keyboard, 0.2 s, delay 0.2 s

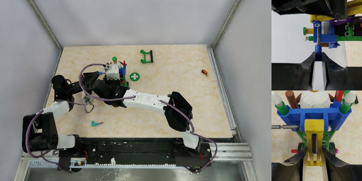R -140 752 484, 0 37 93, 100 3 -1, 24. L -230 714 502, 93 1 36, 0 100 -1, 14. Camera 946, -3 87 49, 100 4 0

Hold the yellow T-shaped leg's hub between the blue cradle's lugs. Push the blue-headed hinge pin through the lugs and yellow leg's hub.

R> f1 x13 L> x13
